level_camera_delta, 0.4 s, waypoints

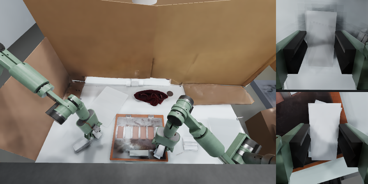R 130 736 204, 0 100 0, 92 0 -39, 33. L -245 753 288, -1 100 0, -50 0 -87, 34. Base. Head 0 52. Camera 783, 0 78 62, 100 0 0

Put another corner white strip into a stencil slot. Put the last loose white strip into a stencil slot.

R478491571510469493499 L552477502492559499498 B500500500 E500499
